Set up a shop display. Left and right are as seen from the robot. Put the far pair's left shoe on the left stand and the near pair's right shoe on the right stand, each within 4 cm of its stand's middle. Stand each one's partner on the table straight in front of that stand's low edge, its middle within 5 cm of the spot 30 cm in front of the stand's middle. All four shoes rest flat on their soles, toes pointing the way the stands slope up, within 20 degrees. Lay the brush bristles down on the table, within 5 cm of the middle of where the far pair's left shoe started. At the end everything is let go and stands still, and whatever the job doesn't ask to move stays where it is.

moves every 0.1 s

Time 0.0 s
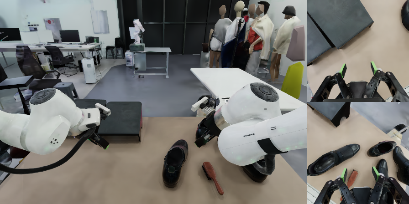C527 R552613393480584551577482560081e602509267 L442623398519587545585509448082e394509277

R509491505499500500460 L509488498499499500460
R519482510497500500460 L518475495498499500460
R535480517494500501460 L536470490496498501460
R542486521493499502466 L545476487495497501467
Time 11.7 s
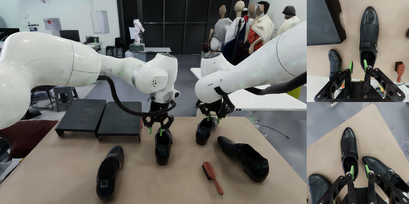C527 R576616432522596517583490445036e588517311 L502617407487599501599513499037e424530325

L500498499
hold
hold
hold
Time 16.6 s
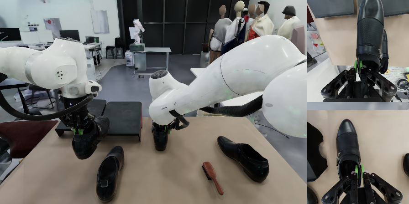C527 R518630428513596525599488493012e571526319 L424602385487599500599513499007e397510273

R500502500500500500529 L450513486
R500503499500501500520 L449515486
R500503499500501500513 L450517487
R500503499500500499505 L451519488
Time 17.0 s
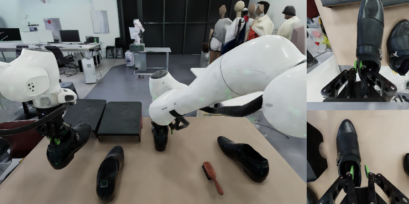C527 R518630428513596525599488493036e571526319 L403608379487599500599513499007e394511264

L454523488
L455527488
L464532491
L472533493
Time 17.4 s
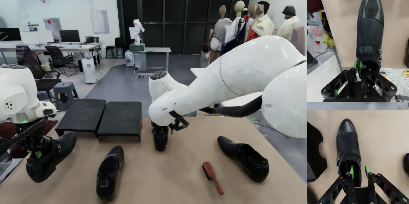C527 R518631428514596525599488493036e571526319 L386620374488599500599512499007e393511262

L486530497
L493528500
L498520502
L498515501
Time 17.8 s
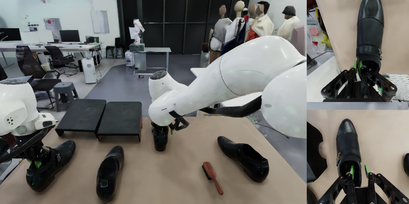C527 R518631428514596525599488493036e571526319 L384629374488599500599512499007e393510266

L498507500501501500530
L498503500501501500530
L499501500500500500529
L499502499499500500520
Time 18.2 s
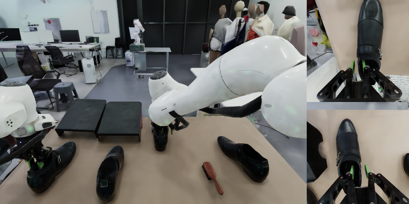C527 R518631428514596525599488493036e571526319 L384631374488599501599512499030e393510267

L500502499499500500511
hold
hold
hold
R500486500 L500486500
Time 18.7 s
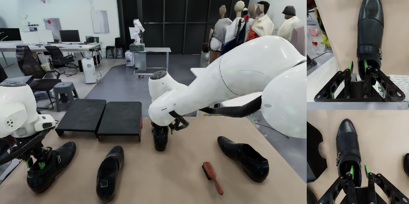C527 R518630428514596525599488493036e571526318 L383631374488599501599512498037e393510267

R500473500 L500471500
R505466493499500501500 L510462502
R509472486498499501500 L521465505501500499500
R517484476498498502500 L537476513
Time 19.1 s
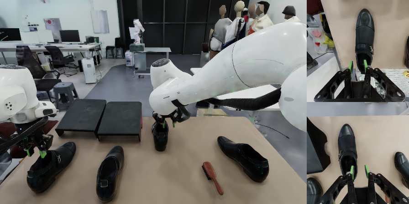C527 R520618425513596524599488494036e575521313 L389617376489599502599511498037e393511262

R522490469497497502500 L544481516501500499500
R526497464497497503500 L550487518502500498500
R525499465497497503500 L549490519502500498500
R525502465497496503524 L548493519502500498500
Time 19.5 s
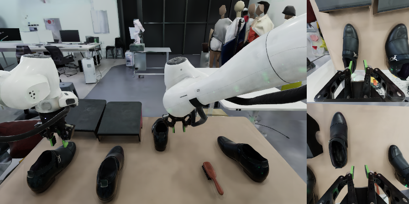C527 R531616411510597520600490498037e584514302 L410611384491599505600509498037e394510267

R524502465497496503524 L550493520502500498500
R525502466497496504522 L550495521503500497500
R525503466496496504514 L549496520503500497500
R525503466496497503506 L549498520503500497500
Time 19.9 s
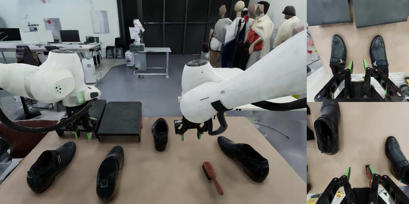C527 R542617398505599515600494504061e594510291 L431609393495599510600505497037e397510277

R524504465497497503500 L550498520502500497500
R524506465497497503500 L550498521503500497500
R525507466497497503500 L550499521503500497500
R525509468498497503500 L550500520503500498500
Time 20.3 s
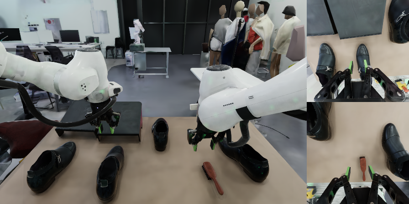C527 R551619385502599511600497507061e601508281 L450609400500599514600501497037e401510287

R523511468498497503500 L549500520503500498500
R517515475499498502500 L549500522503500498500
R511516484 L549501521503500497500
R503510494 L549501521503500498500
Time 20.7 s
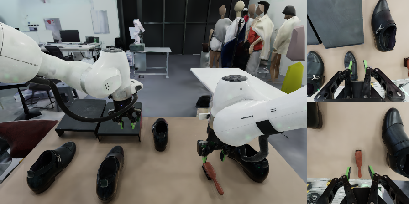C527 R558625375499600508599500510061e607509274 L474609410505598518600496496037e407514301

R502503499 L549501521503501498500
L549502521503500498500
L549503522503500498500
L549504522503500499500
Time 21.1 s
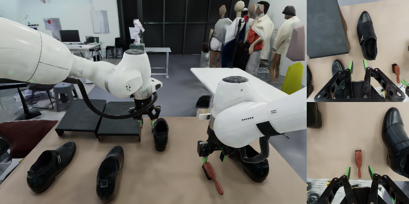C527 R558625375499600509600500510061e607509273 L495611418508597522600493494037e415520314

L550504521502500499500
L547506520502500499500
L544507520
L531510515501499500500
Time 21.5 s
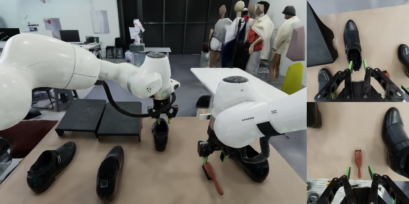C527 R558625375499600509599500510061e607509273 L515614426511596524599491494037e424530325

L521511511501499500500
L508506505
L502500502
L499497501
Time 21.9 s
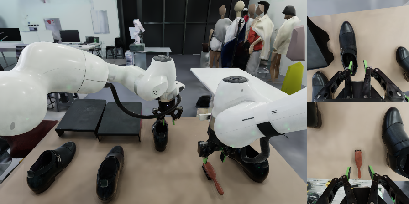C527 R559625375499600509599500510061e607509273 L519617428511596525599490494037e428534328

L498498501
hold
hold
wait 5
R500515499 L500513500
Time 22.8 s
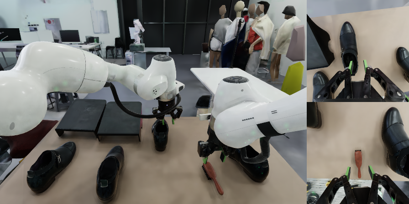C527 R559626375499600509599500510061e606509274 L518617428510596525599491494037e428534328

R500529499 L500526500
R499538501 L501534501
R499535503 L501531501
R499524502500499500460 L501520501500501499464
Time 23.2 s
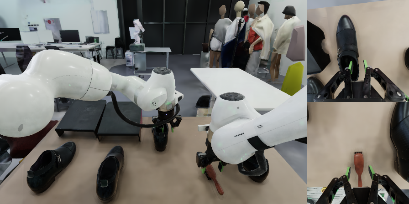C527 R558640374499600509599500511059e602508281 L518629428510596525599491494036e429536330

R500517501500499500460 L501513500500501499464
R500507501500500500460 L501507501500500500466
R500504501500501500460 L500504501500500500476
R499496500500500500460 L501495501501500500485
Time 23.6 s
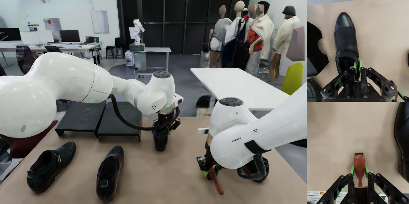C527 R559643375499600509599500511033e600509284 L518632428510596525599491494007e429537330

R500489500500500500467 L501489501501500500494
R500475500499500500468 L501474501500500500495
R500465500499500500468 L500464501500500500495
R500468500 L501466500
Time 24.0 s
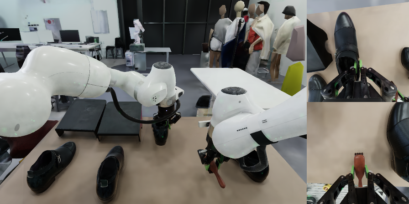C527 R558632375499600509599500511032e604508278 L518621428510596526599491494006e428535328

R500477499 L501476499
R500491499 L502491500
R500497500 L501496501
hold
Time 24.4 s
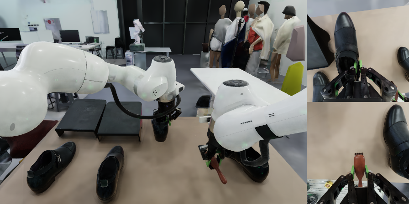C527 R559628374499600509599500511032e606508274 L518617428510596525599491494006e428534327

hold
hold
hold
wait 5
R502500515 L495486501
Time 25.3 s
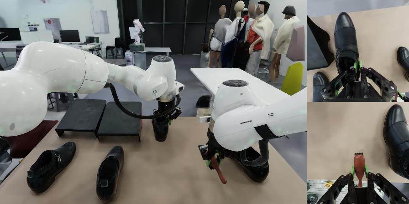C527 R559628375499600509599500511032e605508276 L518616428511596525599491494006e427533327

R505500529 L490473502
R509500542 L472465504502500500495
R509501543 L460469505
R508500543 L451480507503500499495
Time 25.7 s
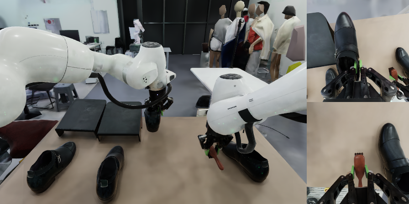C527 R561628389499600509599500511032e600509285 L508604430511596527599491493006e422528323

R508501543 L450484508503500499495
R508501542 L450489507504500499495
R508501542 L449491507503500500495
R509501542 L448494508504500499495
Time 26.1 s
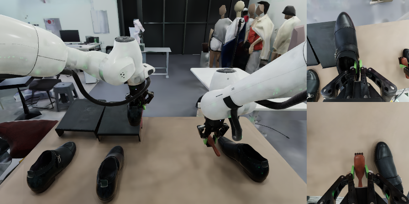C527 R565629409499600509599500511032e593512300 L484598435512594533599490493006e412519314

R509502543 L448496508504500499495
R508502543 L448498508504500499495
R508503543 L448499508504500499495
R509504543 L449500509504501499495
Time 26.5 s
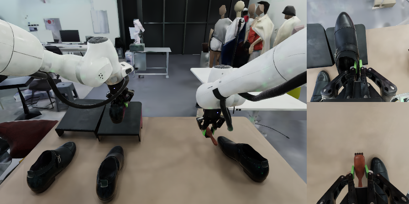C527 R569630427499600509599500511032e588518313 L462597439512592538599490492006e405515308

R509504543 L449501508504501499495
R508505543 L448501508504500499495
R508506542 L449502508504500499495
R508509541 L449504508504500499495
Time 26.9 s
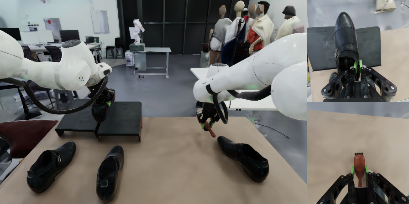C527 R572633445499600509599500511032e585527327 L440598443513589543599489492006e401513304

R508510539 L450505509503500499495
R505515528 L449507509503500499495
R503518518 L450508508503500499495
R501516507 L456511507503500499495
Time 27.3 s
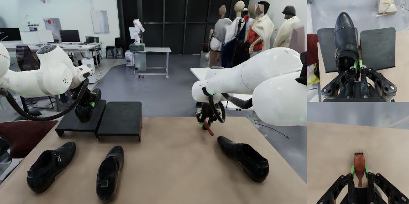C527 R574640454499600508599500511032e584536336 L420600446514588546599489492006e398513303

R500511504 L463513506
R501505501500499500528 L476517506
R501502501501499500528 L485520504502500500495
R501500501501500500528 L496517502
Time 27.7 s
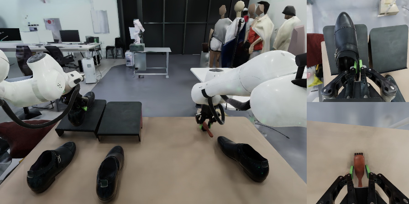C527 R574643455499600508599500512043e584538337 L408608448514587548599489491006e397514307

R501500500500501500521 L499514500
R501500499500501500513 L501506500500500500531
R501499500500500500505 L501502501500500500531
L500500500500500500529
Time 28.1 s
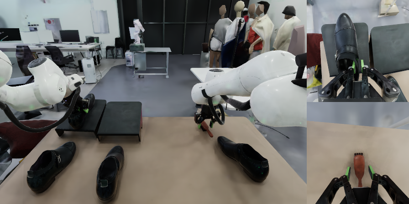C527 R574643455499600508599500512061e584538337 L408610448514586549599489491021e397515308

L500502499499500500520
L500502499499500500511
hold
hold
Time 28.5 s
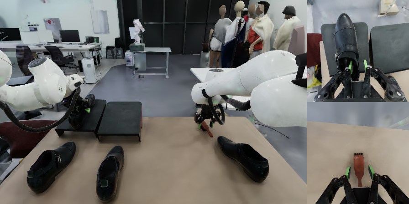C527 R574643455499600508599500512061e584537337 L408610448514586548599489491037e397515308

hold
hold
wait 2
R500484499 L500485500
R500468499 L500469500
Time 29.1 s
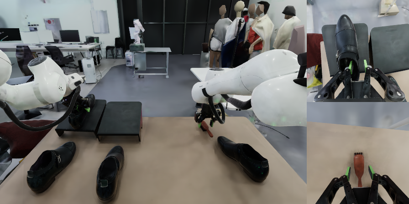C527 R574639455499600509599500512061e585535335 L408607449514586548599489491037e397514307

R502452489502499501500 L498455498
R505451479504497502500 L495454496
R509460463505496502476 L487459496500500500540
R511468456506496502476 L481461495500500500540
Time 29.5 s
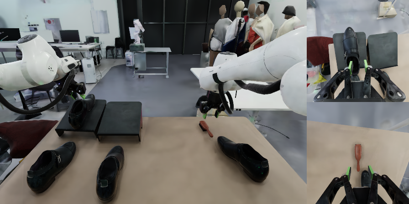C527 R577619445496599514599502516054e590523321 L405588448514586549599489491043e396512300

R512477450507495503479 L469475491500500500540
R513481448508495503487 L463488490500501500534
R514486446508495503495 L465500491500501499525
R513489446508495504500 L472501492500501499516
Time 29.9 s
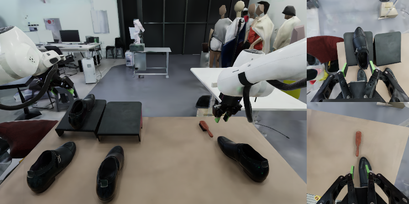C527 R582611423490597524597504524036e599511295 L390583444514586548599489491078e394511296

R513493446507495504500 L489499495500501499508
R514494445507495504500 L498499498
R513497445507495503500 L504500500
R514499445507495503500
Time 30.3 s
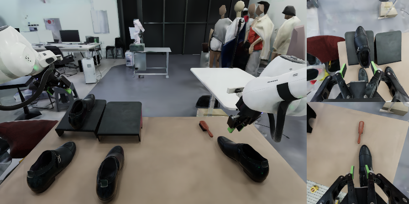C527 R588608400483593532594506532036e608509269 L388583444515586548599488491081e393511295

R513506448506496503500
R513510451505497503500
R508518468504498502500
R505521482503498501500
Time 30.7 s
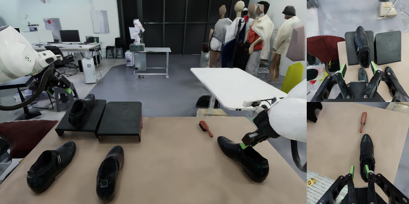C527 R592614382479591537593507537036e614514249 L388583444515586548599488491081e393511295

R501514496
R500504501
R500497503
hold
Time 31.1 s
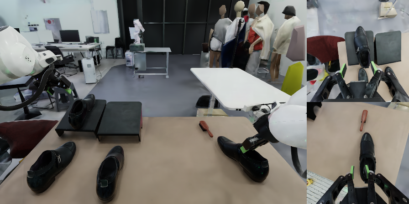C527 R592616382479590537592506538036e615514250 L388583444515586548599488491081e393511295

hold
hold
hold
hold
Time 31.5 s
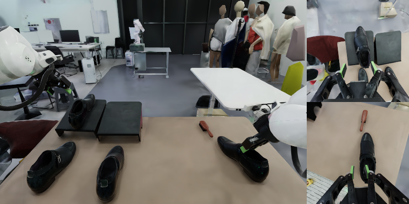C527 R592616382478590537592507538036e615514251 L388583444515586548599488491081e393511295

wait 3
R500513500
R500526500
R500534501
R499530501
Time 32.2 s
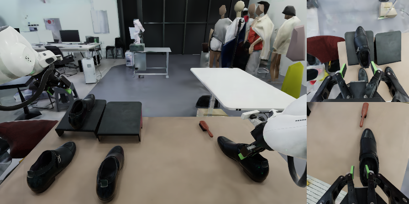C527 R592626382478590537592507538036e615512258 L388583444515586548599488491081e393511295

R499520501500500500464
R500514500500500500464
R500506500501500500467
R500503500501500500475
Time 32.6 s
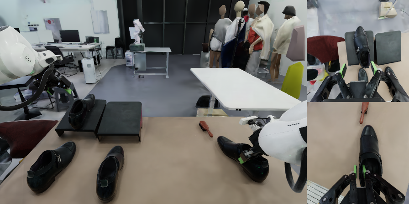C527 R592631382478590537592507538013e615511263 L388583444515586548599488491081e393511295

R500495500500500500484
R500488500500500501492
R500474500500501500494
R500464500501501500494
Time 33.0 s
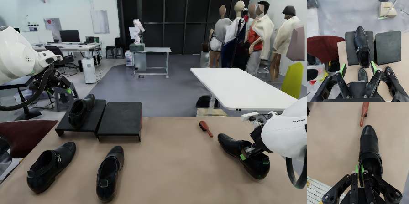C527 R592625382478590537592507537006e615512258 L388583444515586548599488491081e393511295

R500467499500500499494
R501474499
R501488500
R500494501
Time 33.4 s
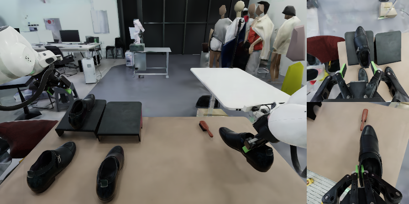C527 R592617382478591536592507538006e615514251 L388583444515586548599488491081e393511295

hold
hold
hold
hold
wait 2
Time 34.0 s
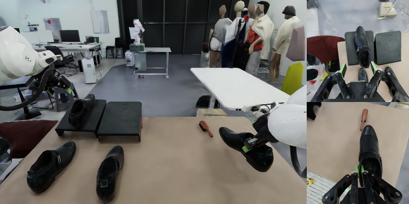C527 R592616382478591537592507538006e614514251 L388583444515586548599488491081e393511295

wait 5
R490490503501501500494
R480480507
R463477514501501500494
R455482518501502501494
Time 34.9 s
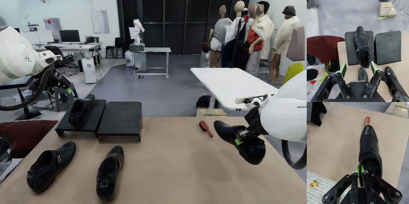C527 R582609386479590539593506536006e613513251 L388583444515586548599488491081e393511295

R448489522502503501494
R449491523502503501494
R450492522502503500494
R449492522502503500494
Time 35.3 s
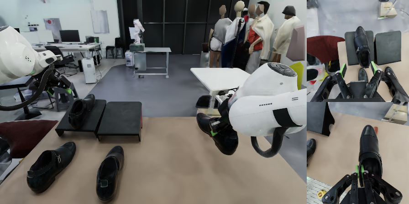C527 R560604394480588543594506532006e606510262 L388583444515586548599488491081e393511295

R449495522502503500494
R450496523503504500494
R451496524503504500494
R450496523503504500494
